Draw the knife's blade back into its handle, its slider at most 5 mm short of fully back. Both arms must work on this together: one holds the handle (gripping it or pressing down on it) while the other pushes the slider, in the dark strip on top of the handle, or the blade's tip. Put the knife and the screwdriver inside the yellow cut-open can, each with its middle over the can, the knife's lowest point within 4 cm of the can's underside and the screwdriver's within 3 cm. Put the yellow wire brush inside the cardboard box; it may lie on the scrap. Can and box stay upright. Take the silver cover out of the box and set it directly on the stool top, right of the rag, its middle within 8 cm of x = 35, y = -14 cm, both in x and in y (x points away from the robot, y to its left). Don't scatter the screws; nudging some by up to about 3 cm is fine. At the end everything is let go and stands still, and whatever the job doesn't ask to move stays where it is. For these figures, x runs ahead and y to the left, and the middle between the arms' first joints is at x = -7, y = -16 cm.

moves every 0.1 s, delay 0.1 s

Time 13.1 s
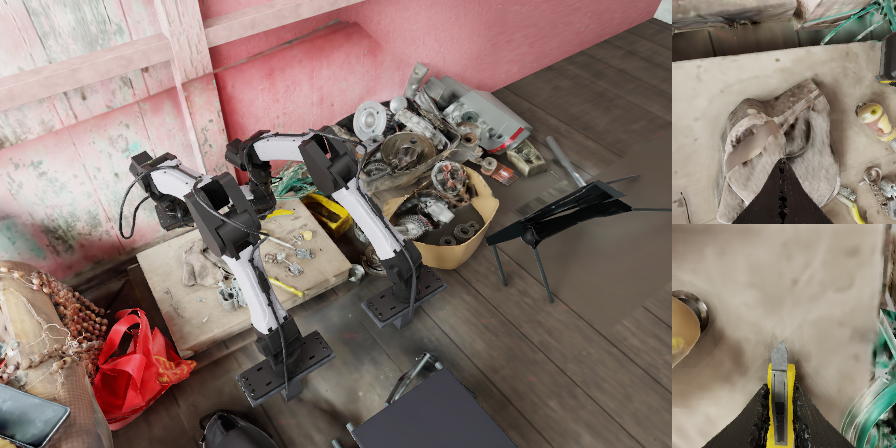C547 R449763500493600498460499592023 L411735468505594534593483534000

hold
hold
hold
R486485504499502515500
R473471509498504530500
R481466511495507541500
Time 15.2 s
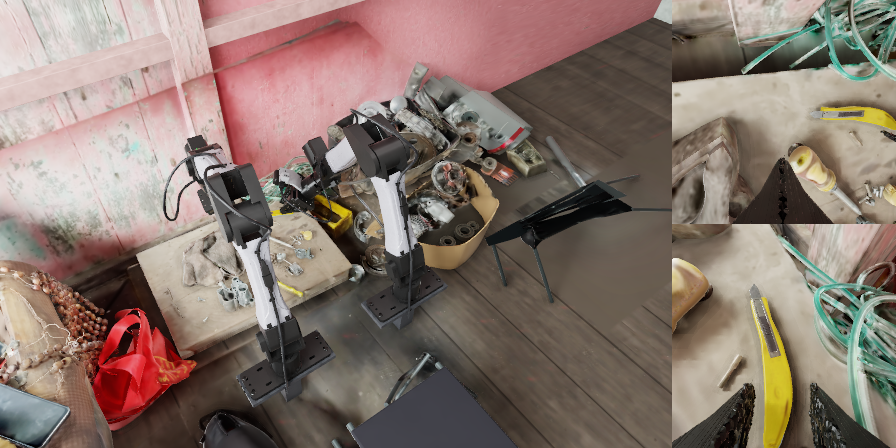C547 R462759504426567499493494600036 L431741488505594534592482536000

R498515493495498503500 L495511509
R498515493495498503500 L495511509
R499513494495499502500 L496509508
R499506497497499501500 L497503507
R498500500 L497498506
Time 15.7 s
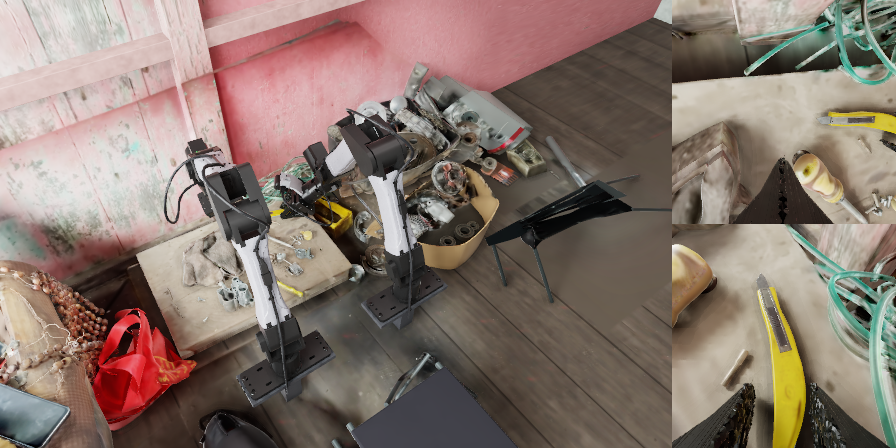C547 R462763502425566495492498600036 L430745489505594532591483537000

R498498501 L498495505
R499499501 L500497503
R499499502
R499499502 L502501499
L501501498
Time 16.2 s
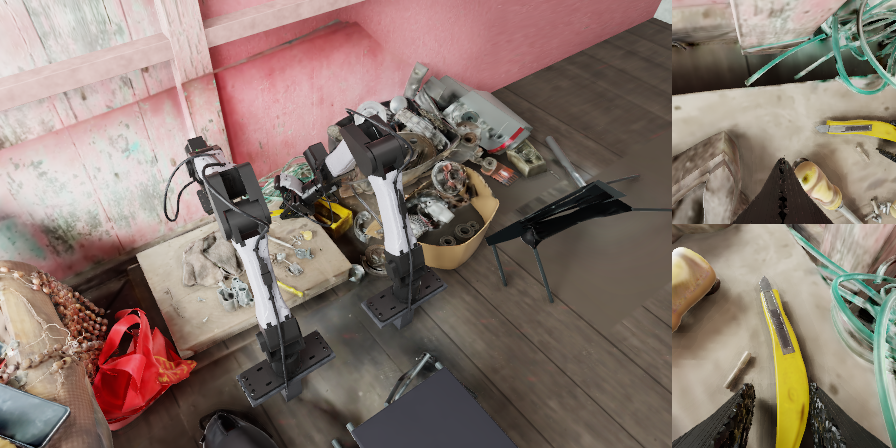C547 R461763502425566494491499600036 L429744491504594534591483537000

R499499502 L500501498
R499499502 L500501498
R499499502 L500501498
R499499502 L500501498
L500501498
L500501498
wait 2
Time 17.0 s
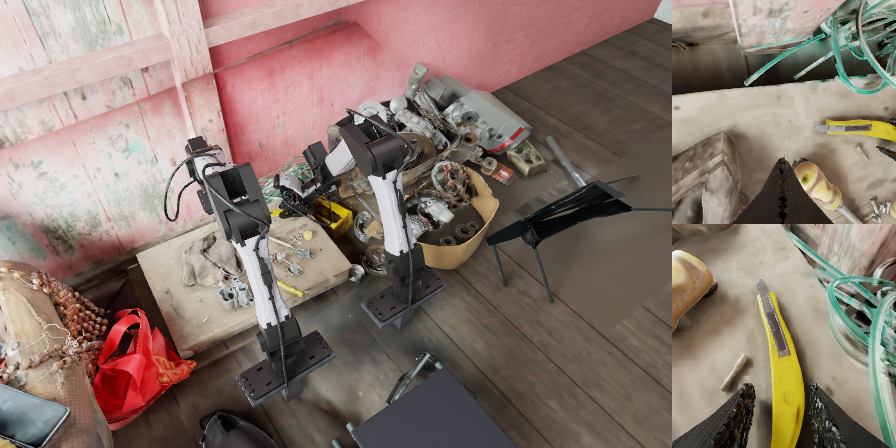C547 R461762503425565495491498600036 L429744491504594534591483537000

hold
R502502501
R503504502
R504505500499500499464
R506506497497500498464
R506495494498500498481 L504509505501499500500
R507485492499500499481 L507516511503497501500
R507477493500500500481 L513526510502497500500
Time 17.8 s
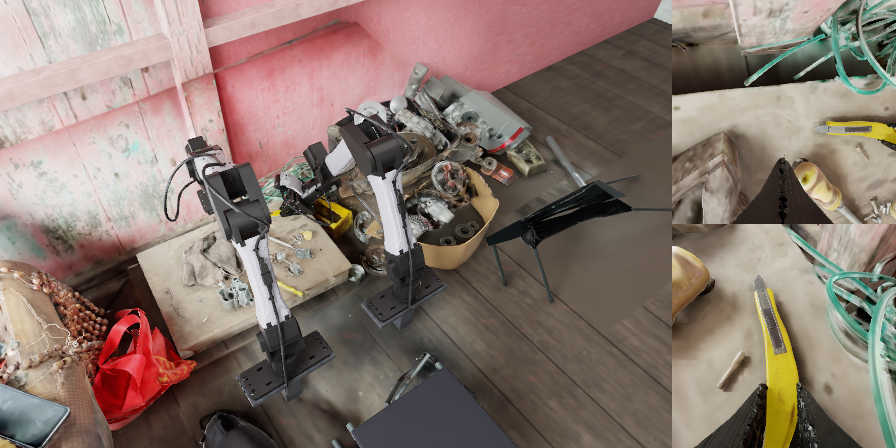C547 R461763503425566494492499600020 L430745491503594535591483537000

R506470494502500501490 L520532509500498500500
R505473497503500501490 L521527509
R504479498503500501490 L519520510500498500500
R504487498 L516511511
R503489498 L514507511
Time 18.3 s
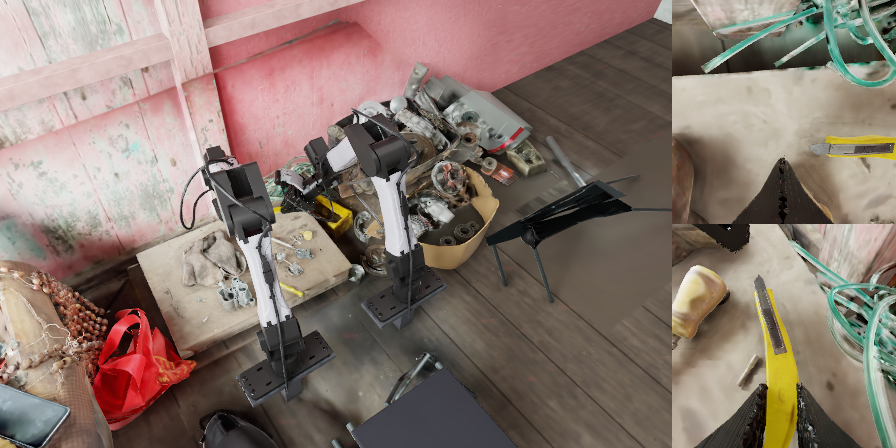C547 R462758501425566493492501600020 L438754493504594533591483538000

R502489499503500501490 L514505509
R502488500503500501490 L514506508
R502490500503500501490 L514505507500500500500
R503494499 L514505507
R502499497 L510506504
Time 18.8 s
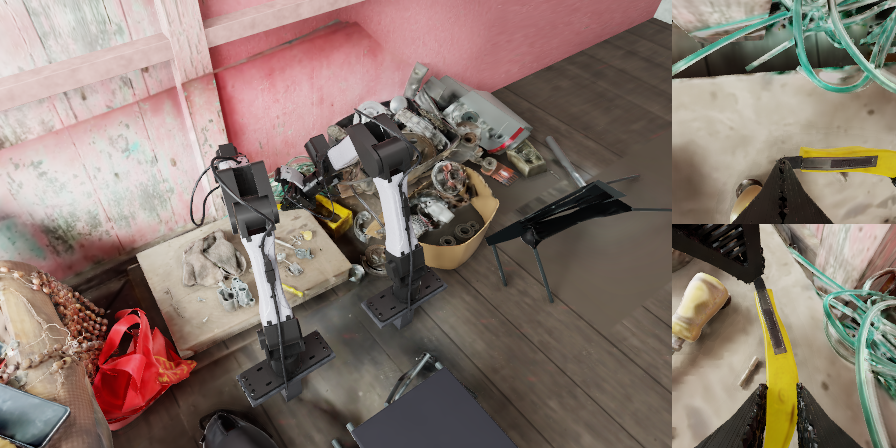C547 R463756502425566495492499600020 L443754496504594534591483538000

R500499497 L507505503
R498499497 L504505502
R498499498 L502505502
R498499498 L502505502
R498499498 L502505502
R497498498 L502505502
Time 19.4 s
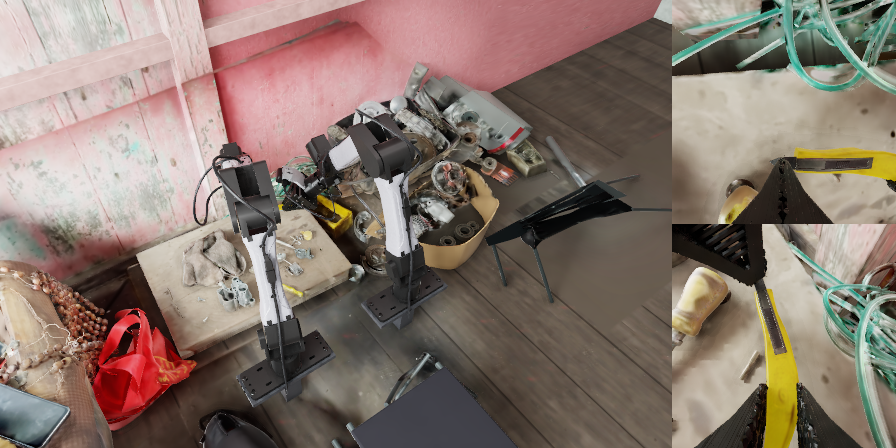C547 R464756502426567496493499600020 L445754496504594534591483538000

R497498499 L502504502
R497497499 L501502502
R498496500 L501502502
R497496500 L501502502
R498496500 L501502501
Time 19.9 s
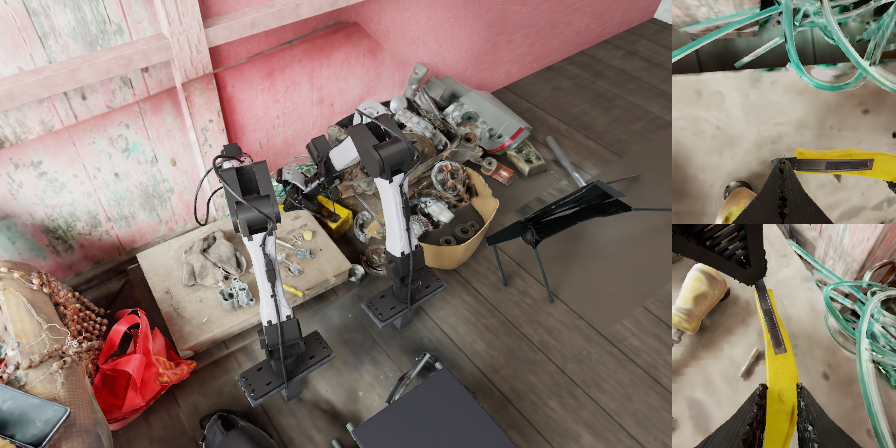C547 R464757502426567496493499600020 L445755497504594533591483539000

R497497499 L500501501
R497497499
R497497499
R497499500 L490502498500500501500
R497502502501498503490 L480503496499500502500
R497506502501498503490 L479509500499500503500
R497509503 L479515504498501503500
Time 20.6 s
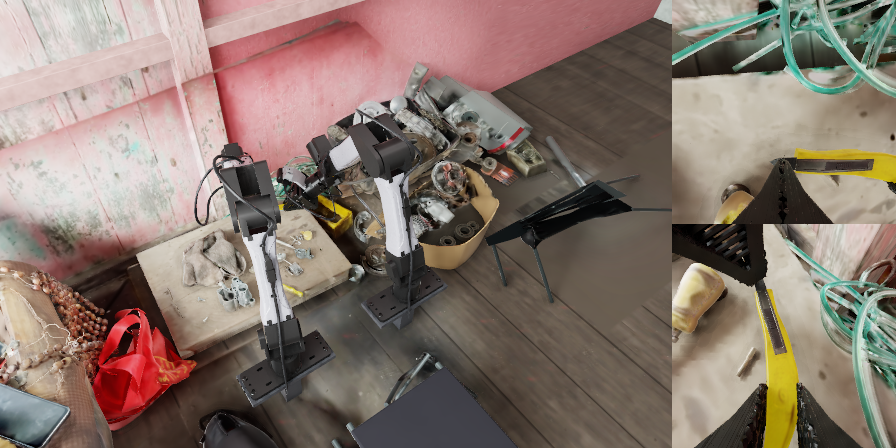C547 R464756502426567497493497600020 L445755497504594534591483538000

R498513502499499502490 L481518502497500503500
R499515501497499501490 L482518499497499503500
R499512500497499501490 L487511499498499503500
R498509500497499501490 L492506500498499503500
R498507500498499502490 L495503501498499503500
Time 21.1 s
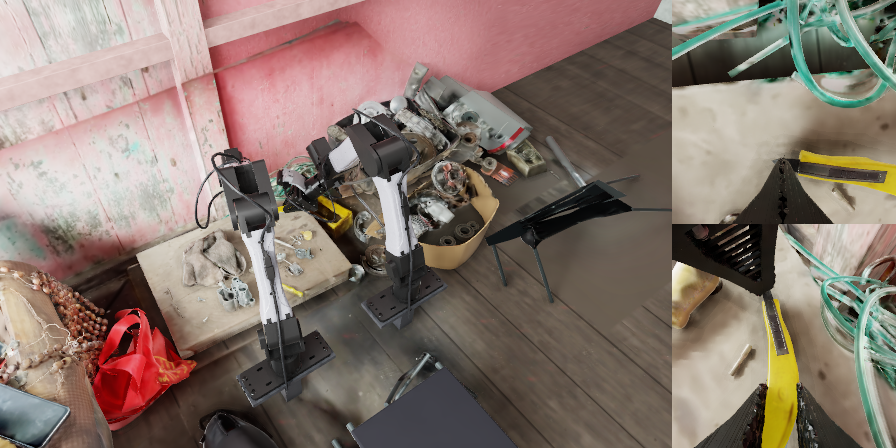C547 R464759503426567497493496600020 L444761499505594532591483538000

R498507500498499502490 L499502502498499503500
R498506499498499502490 L500501503499499504500
R498506499497499502490 L503501504499499503500
R498505499497499502490 L507500505
R499505499 L510500506
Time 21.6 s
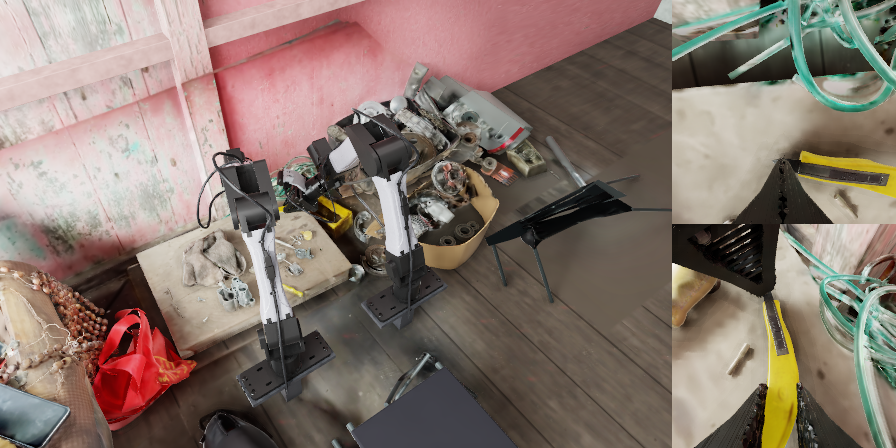C547 R464759503425566497493497600020 L444762499502595532591485539000

R499504499 L510500505
R499503498 L508500504
R499503498 L508500504
R499503498 L508500504
R499503498 L508500504
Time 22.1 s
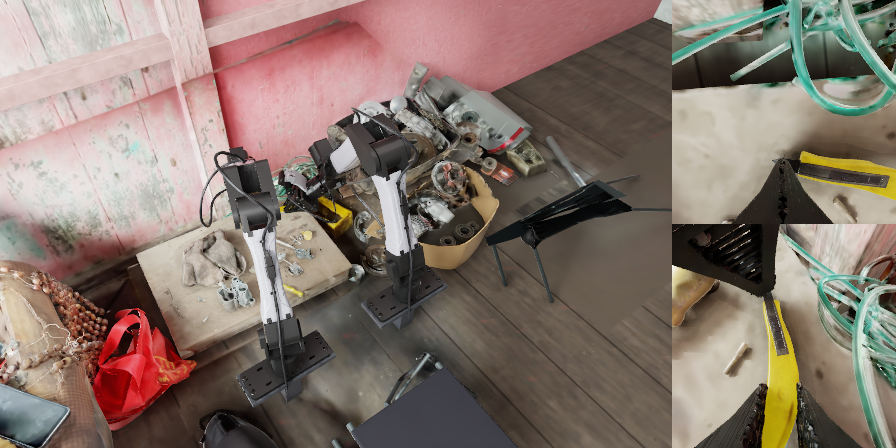C547 R464760504424565496493498600020 L444762500499595531591488540000

R500502498 L508500504
R499502498 L509500504
R499502498 L509500504
R500502499 L508500504
R500502499 L509500504
R500502498 L509500504
R500502498 L509500504500502498500
R501502498 L509500504500502498500
R501502498 L506499497497503497500
R501502498 L501497490495503496500
R505504498 L503495483491504495500
R509506498501499499490 L506493476487505494500
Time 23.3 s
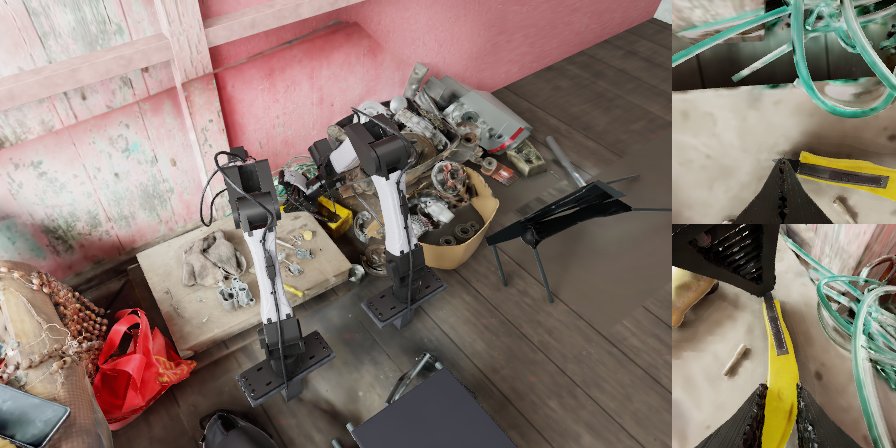C547 R464760504424565496492498600020 L444762500498595530591489541000

R514508498 L507492479484506493500
R519510499 L506491484481507492500
R523512501501502498490 L504491493484507494500
R527514502499503497490 L503491498488507495500
R525513504500504496490 L504494493491506496500
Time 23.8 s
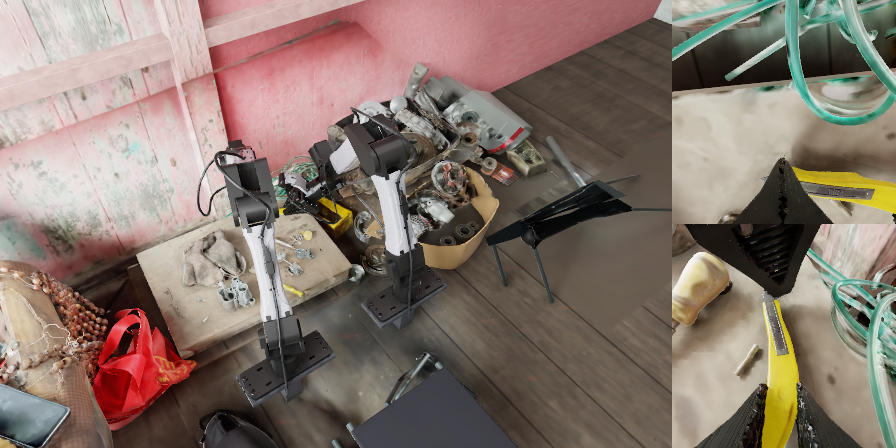C547 R464760501423563492488498599020 L444761501503598518592490538000

R523512508501505495490 L504496490492505496500
R521512508501506495490 L503497486493504497500
R520512507501506495490 L503498486494503497500
R521512508501506495490 L503497486495503497500
R520512509501506495490 L502497486495503497500
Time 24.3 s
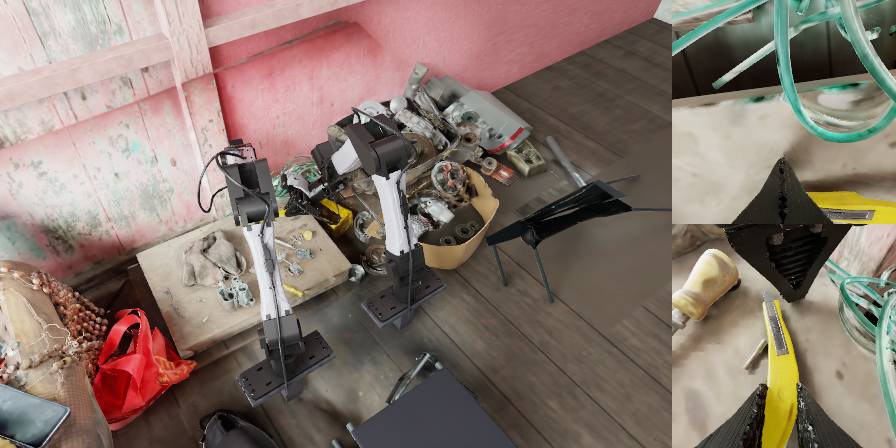C547 R465761500422562490487499599020 L445763502505599514593490537000

R518511509502506494490 L502497486495503497500
R514510508502505494490 L503497486495503497500
R511509506503504494490 L503497486495502497500
R510509506502504494490 L502497486495502497500
R509508506502504494490 L502497487495502497500
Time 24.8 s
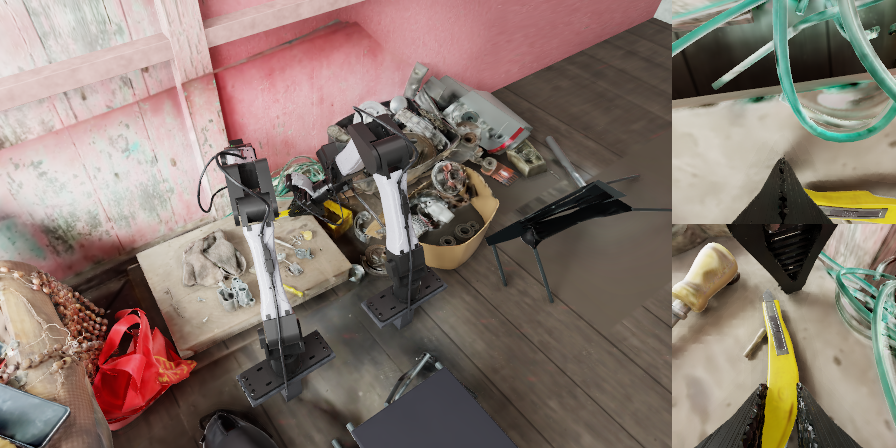C547 R467761501421560491488500599020 L445763502505599514593490536000

R508508507502504493490 L503497487495501497500
R508507506502504494490 L503497489496501498500
R507507506502503494490 L501497493497500499500
R507507505502503494490 L499497496
R506507505501503495490 L499497496
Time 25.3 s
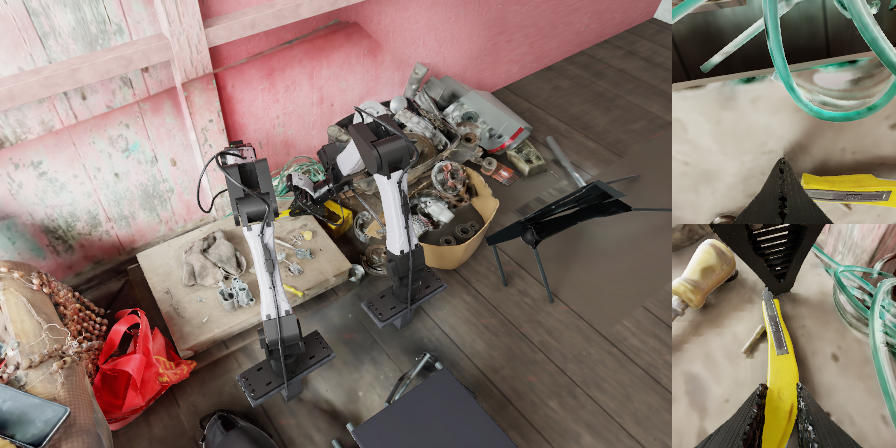C547 R468761501421561492489499599020 L447763499508599511593489534000

R505506504501503495490 L499497497
R505505504501502496490 L498497497
R504505504501502497490 L498498497
R503503503500502498490 L498498497
R502502503 L498499498
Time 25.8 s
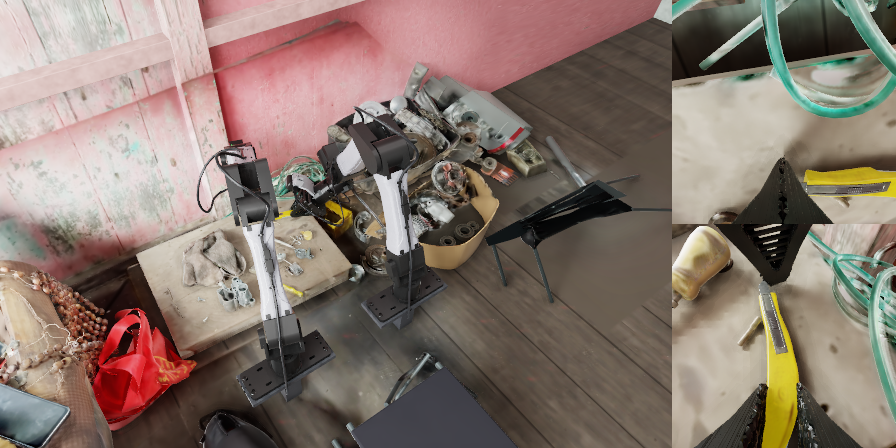C547 R469762502423563493490498599020 L447763499509599511593488534000

R501502502 L498499498
R501501502 L498499498
R501501502 L498499498
L499500498
L499500499
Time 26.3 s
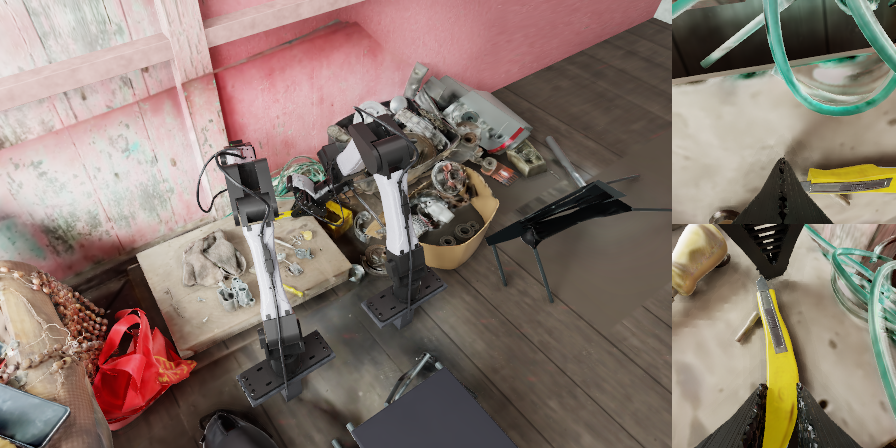C547 R469763502424565494491498600020 L447763499509599510593488534000

hold
R498499501
R498499501
R498499500
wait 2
R502499501 L499499501
R506499502 L498499501501500501500
R504499505 L499499498
R502498509 L500499495500499500500
R500498508 L503498499
R495498501500497501490 L505497506503499501500
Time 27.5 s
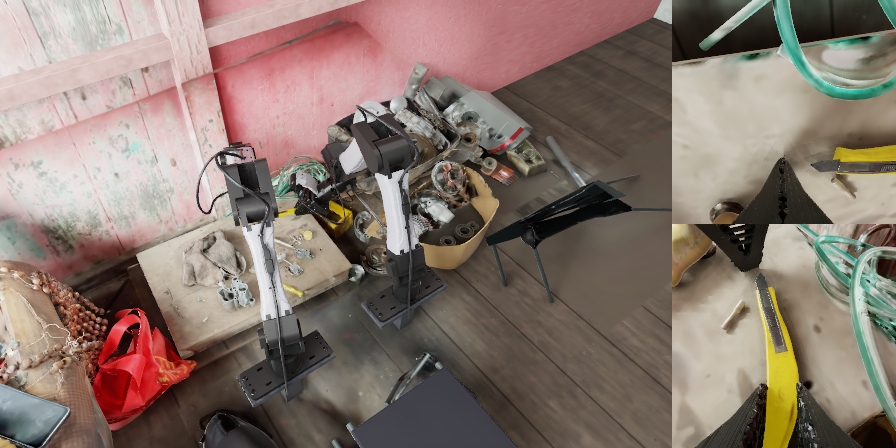C547 R472763505424565497494498600020 L447763496509599507593489535000

R492498496499495502490 L507497509504499501500
R491498495499494503490 L510497511504499502500
R491498495499494503490 L511497512504499502500
R491498494499494503490 L514497513504500501500
R491498494499495503490 L516497515505500501500
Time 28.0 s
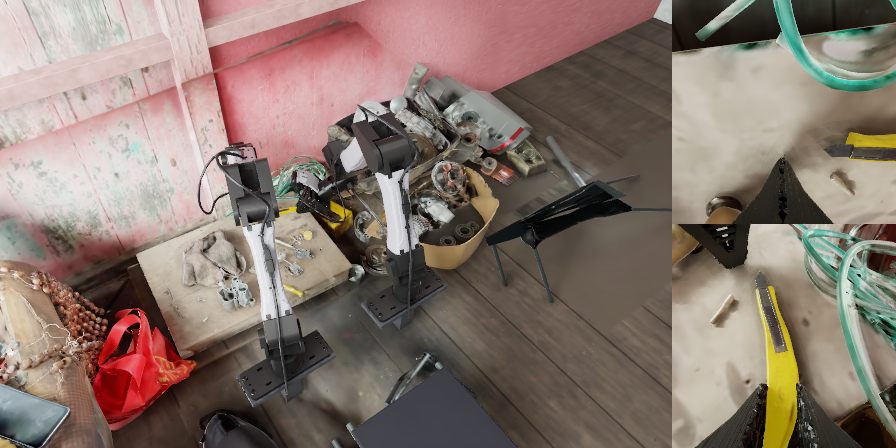C547 R473763507425567498495497600020 L449763496509599505593489535000

R492498494499496503490 L514496517506500501500
R493498493499496503490 L509497517506500501500
R493498494499497503490 L505496516506499501500
R493498494499497503490 L502496515506499501500
R493498494499497503490 L501496516507499501500
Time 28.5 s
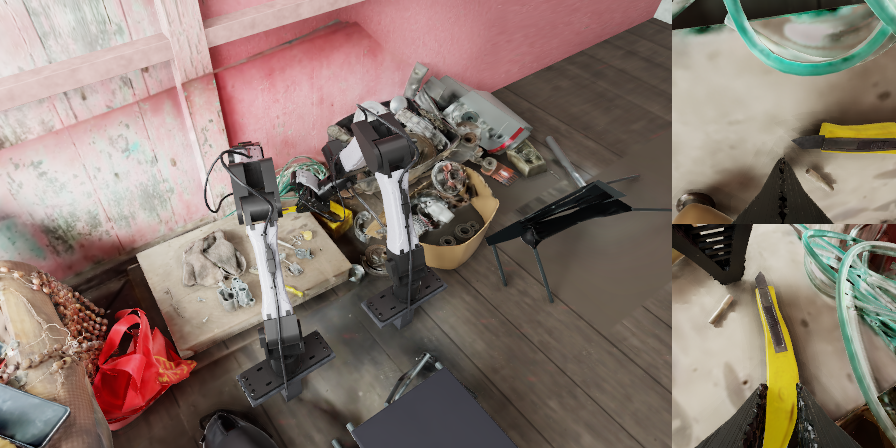C547 R473763507426567498494497600020 L452763496510599504593489535000

R494498494499497503490 L502496516507499501500
R494498494499497503490 L502496516507499501500
R494498494499497503490 L501497515506500501500
R494498494499497503490 L501497515506500501500
R493498494499497503490 L501497513506501501500
R493498494499497503490 L499497511505500501500
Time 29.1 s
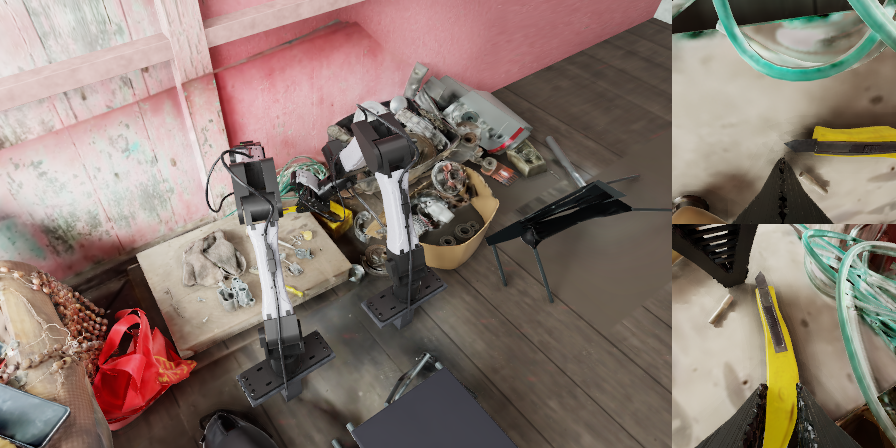C547 R473763507426567498494497600020 L453763497509599506593489535000

R493498494499497503490 L497497507503500501500
R494498494499497503490 L498497503
R494498494499497503490 L498498503
R494498494499497503490 L498498503
R494498494499497503490 L498498503
R493498494499497503490 L498498503
R493498494499497503490 L498498503
R493498494499497503490 L499498503
R494498494499497503490 L499498503
R494498494499497503490 L499498502
R494498493499497503490 L499498502
R495498494499497503490
R495499494499497503490
R496499494499497503490
R496499494499498502490
R496499494499498502490
R496499494499498502490
R496499494499498502490
R497499493499498502490
R497500493498498502490
R497500493498498502490
R497500493498498502490 L493500504503500501500
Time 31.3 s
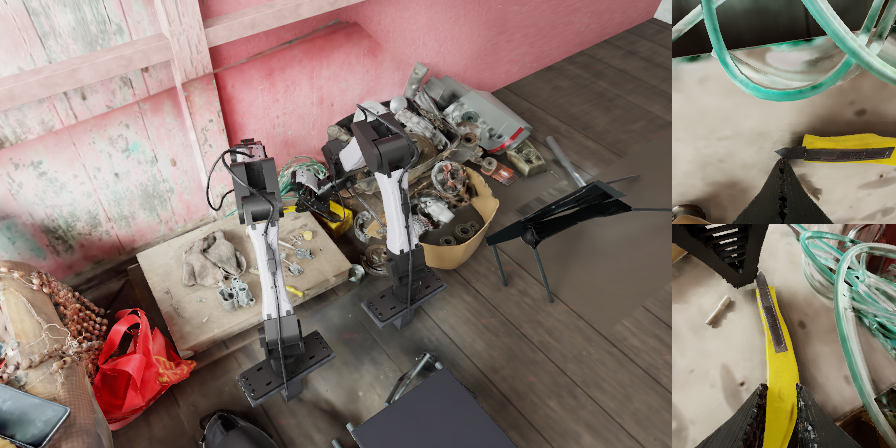C547 R472763507425567498494497600020 L453762499509599509593489534000

R498500493498498502490 L486499507505501502500
R498500493498498502490 L486499510507502503500
R498500493498498502490 L484499512510503504500
R498499493 L485500510510502504500
R498499493 L486501508510501504500
R499499493 L490500509508501503500
R499499493 L494500510507500503500
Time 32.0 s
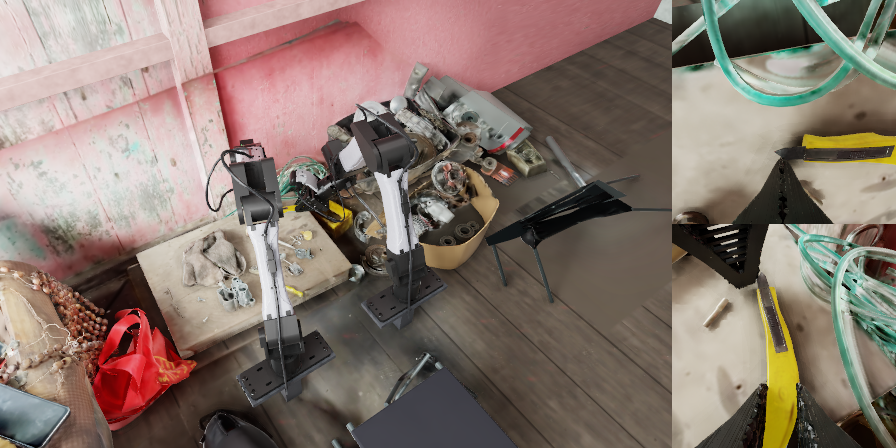C547 R472763508425566498494496600020 L452763500508599512594489532000

R499499493 L497500511506500503500
R499499493 L501500512506500503500
R499499494 L504500514506500503500
R499499494 L505500514506500503500
R499499494 L508500516507500503500
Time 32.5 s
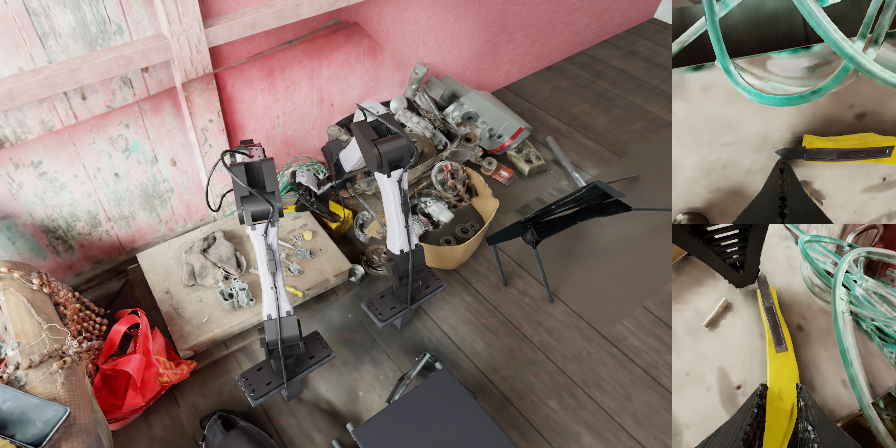C547 R472763508424566498494495600020 L452763500507599512594489532000

R500499494 L511500517507501502500
R500499494 L510500517507501501500
R500500494 L508500517507501501500
R500499494 L506500516507501500500
R500500495 L505500516507501500500
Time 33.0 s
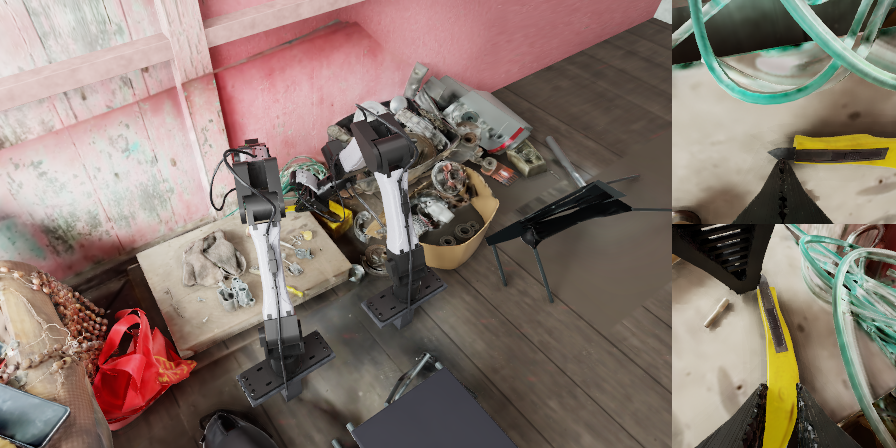C547 R472763508424565498494495600020 L454763500505599512594492532000

R500500495 L505500516507501500500
R500499495 L505500516507501500500
R500499495 L504500516507501500500
R500500495 L503500515507501500500
R500500495 L503500515507501500500
R500499495 L503500515507501500500
R500499495 L503500515507501500500
R500500495 L503500515507501500500
R500500495 L503499515507501500500
R500499495 L503500515507501500500
R500500495 L503500515507501500500
R500499495 L503500515507501500500
R500499495 L503499515507501500500
R500499495 L502498506504501500500
R500500495 L501497498500501500500
R500500495 L500493492498501499500
R500499495 L499490486495501498500
R503498493 L497484484494501497500
R506497491499499500490 L494478483493501496500
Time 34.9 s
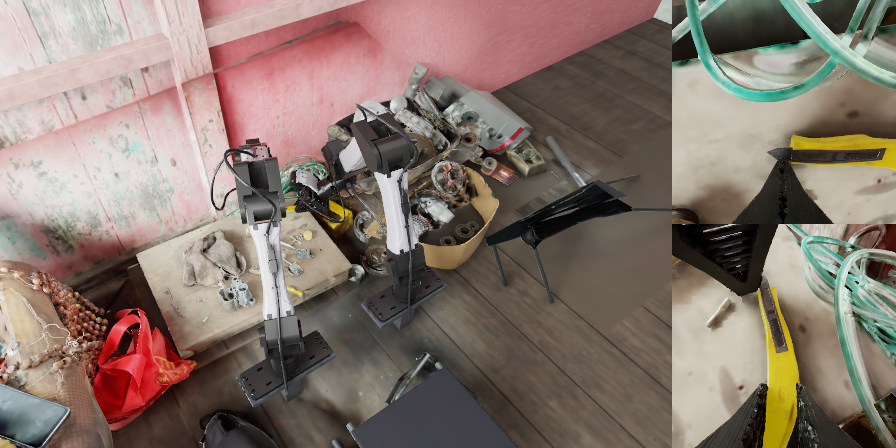C547 R472763507424565497493496600020 L454763500504599511594492533000

R509498490 L490477490495501495500
R512501492500502498490 L487479499497500495500
R512501500501504496490 L489488495496500496500
R510500517506506494490 L492505477489500496500
R509500525509508493490 L497519465484501495500
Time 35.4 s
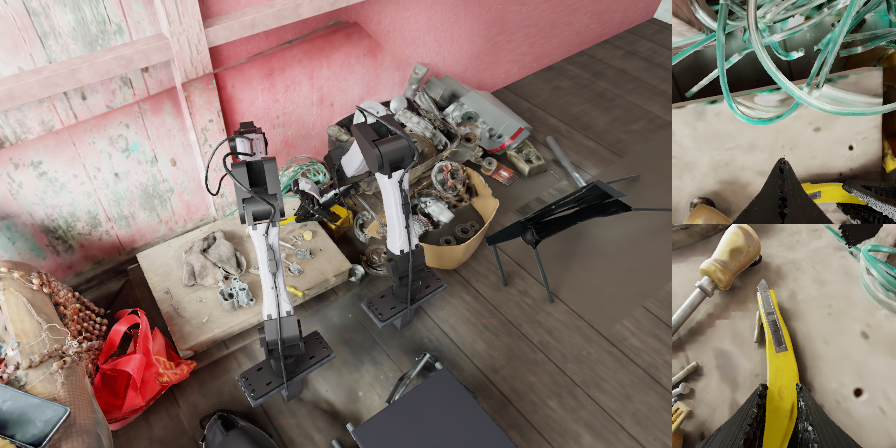C547 R472763497421560486486505599020 L452751507505598520594489532000

R509500527510508493490 L499520464483501495500
R508500529510509493490 L499520464483501495500
R508500530511509493490 L498520464483501496500
R508500530511509493490 L499520465484501496500
R508501529511508493490 L502517468485501496500
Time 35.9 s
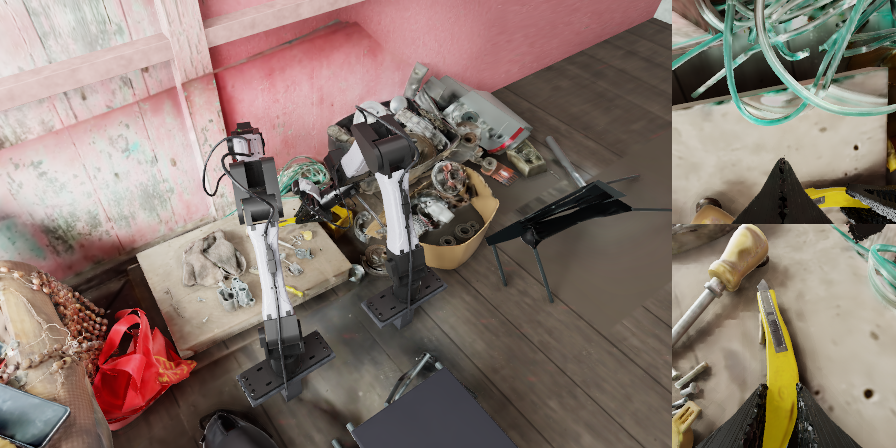C547 R472763496421559484485506599020 L450752506506598519594488532000

R507501527510507493490 L505513472487501497500
R506501523509506494490 L507508477489500497500
R505501521508505495490 L506505482491500498500
R504501519508504496490 L505502487494500498500
R503501516506503498490 L503501492496500499500
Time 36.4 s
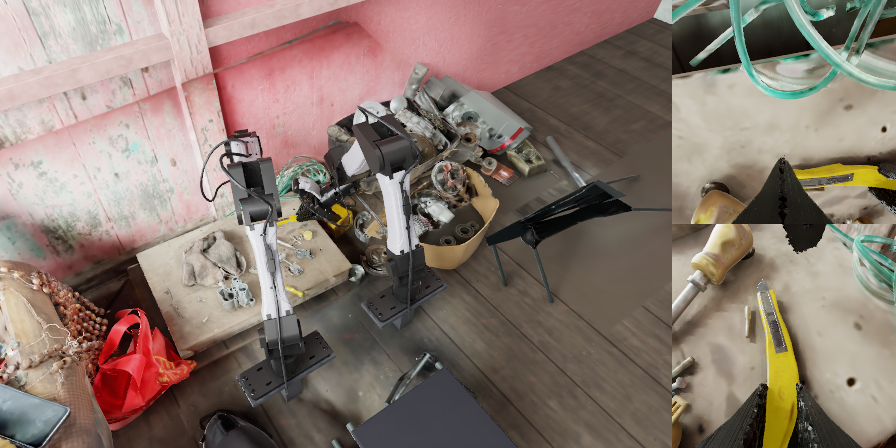C547 R473763498423563489489503599020 L450756500509599509594489532000

R502501513505502498490 L502500497
R501501510503502498490
R500501506
R500501502 L500499502
L500499502
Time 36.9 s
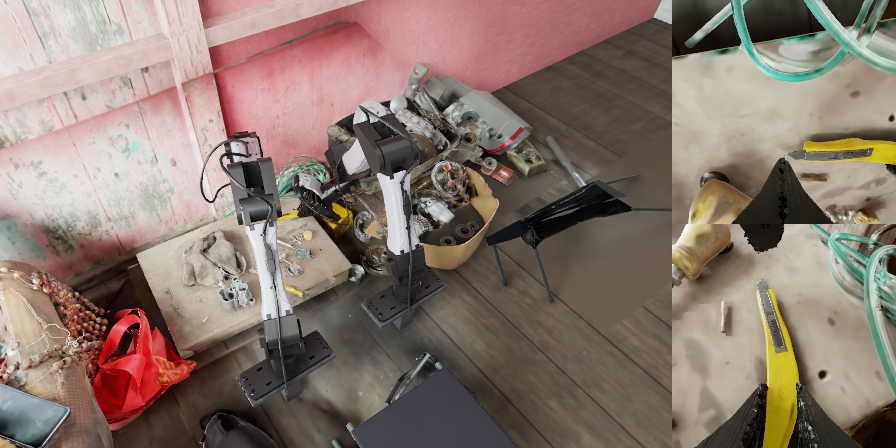C547 R474763502424565494491498600020 L451756498510599505594489532000

R500502498 L500499502
R500502498 L500499502
R500501498 L499499502
R500501498 L499499502
R500501498 L499499502
R500501498 L499499502
L499499502
R500501498 L499499502
R500501499 L497502500502500501500
L494506498503500501500
L495511497
L495511497
L494506501504499501500
L494503503504499501500
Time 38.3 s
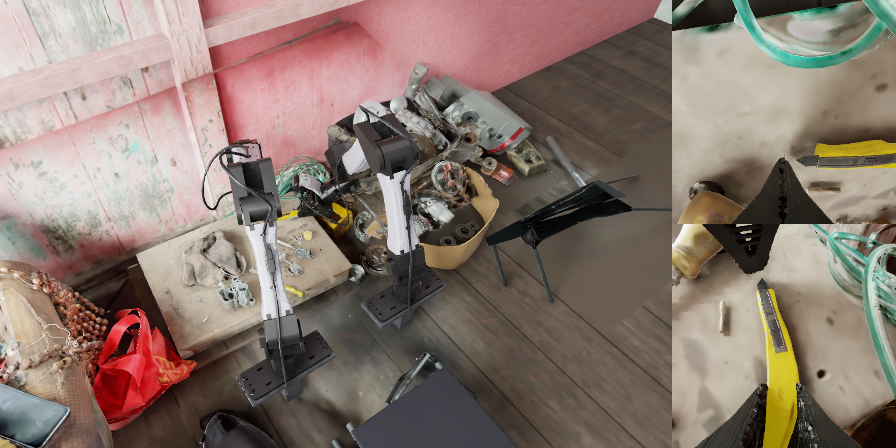C547 R474763502424565495492498600020 L452762495510599503594489533000

L497499505504499501500
L502498505503499501500
L506498505503499501500
L509498506
L510498507
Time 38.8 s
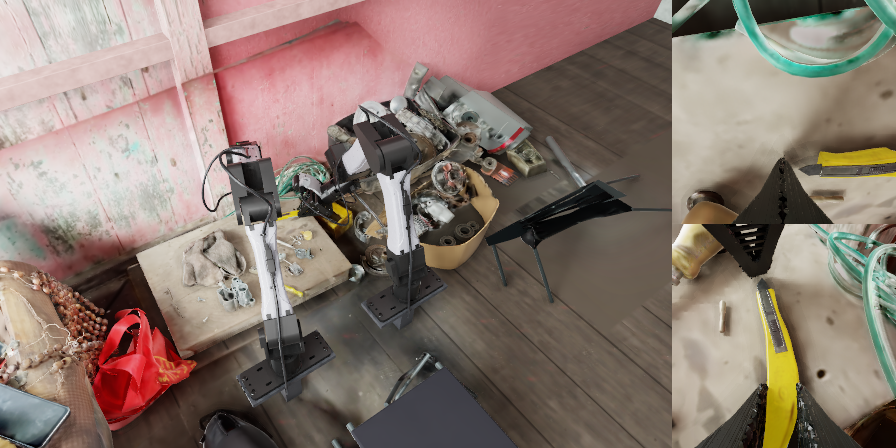C547 R474763502424565495492498600020 L451763496510599504594489533000

L513498507
L513498508
L515498509502500500500
L515497508
L513497508
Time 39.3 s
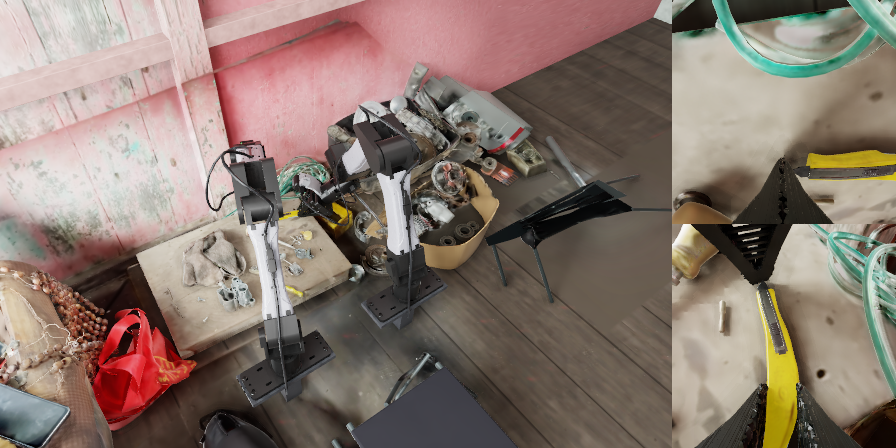C547 R474763502424565495492498600020 L453763496509600504594490534000

L511497507
L510497507
L510497507
L510497507
L508497507
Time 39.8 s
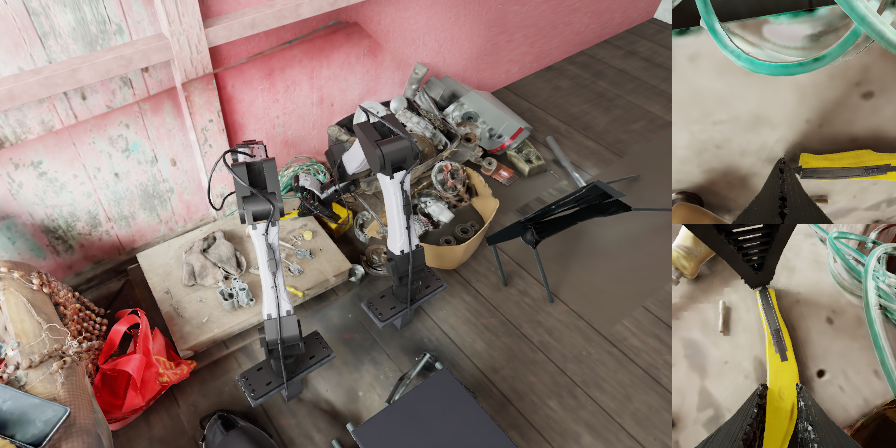C547 R474763502424565495492498600020 L455763497509600504594490533000

L506498506
L503498504
L503498504
L503498504
L503498503
